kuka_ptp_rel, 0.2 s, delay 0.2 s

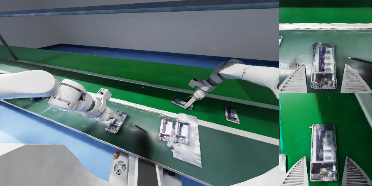R joints -15 -51 -81 -58 28 -28 60, 382 -331 19, 21 32 -92, 85 -53 0, 100. L joints -34 88 142 -145 -110 31 46, 170 193 94, 47 -17 -87, -34 -94 0, 99. Base. Camera -235 26 572, 81 2 -59, 2 -100 -1

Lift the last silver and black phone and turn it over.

R: PTP_REL {A1 1.43, A2 -0.01, A3 -3.41, A4 0.40, A5 2.59, A6 0.93, A7 -0.99}
R: GRIP(100.6)
L: GRIP(100.4)
